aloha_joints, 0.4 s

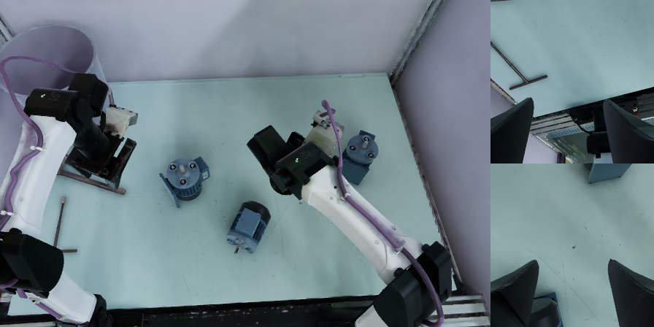R joints 38 97 90 -68 47 67, 333 -165 200, 60 -46 -66, -58 -81 4, 68. L joints -4 99 101 -87 -1 16, 295 299 208, 11 0 -99, -34 -94 -3, 67. Camera -41 -21 926, 47 0 -88, 4 -100 2
[-0.074, 1.727, 1.770, -1.518, -0.019, 0.279, 0.75, 0.672, 1.701, 1.563, -1.179, 0.814, 1.170, 0.76]

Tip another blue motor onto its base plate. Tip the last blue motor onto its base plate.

[-0.239, 1.876, 1.961, -1.528, -0.008, 0.270, 0.75, 0.443, 1.849, 1.771, -1.189, 0.603, 0.910, 0.75]
